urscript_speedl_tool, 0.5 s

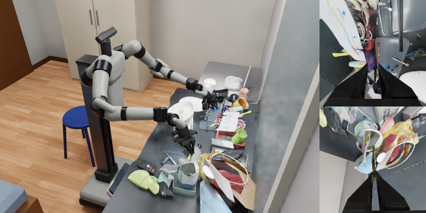R 149 861 882, 38 86 -33, 83 -17 52, 8. L 386 1030 1488, 56 82 -7, -74 54 40, 26. Camera 1123, 0 56 83, 100 0 0

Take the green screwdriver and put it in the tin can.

speedl(in_tool([0.000, 0.000, 0.000, 0.00, 0.00, 0.00]), a=5) # right
rq_move(249) # right
speedl(in_tool([0.015, 0.030, 0.045, -0.08, 0.00, -0.14]), a=5) # left
rq_move(195) # left
